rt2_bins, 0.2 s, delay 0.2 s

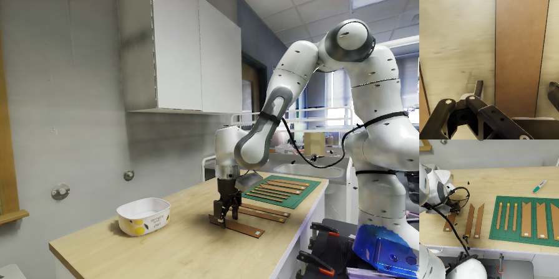R 429 193 8, 0 0 -100, 3 100 0, 75. Camera 49 797 362, 60 -80 -7, -80 -60 -4

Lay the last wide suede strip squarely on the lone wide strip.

0 128 128 128 129 127 128 149
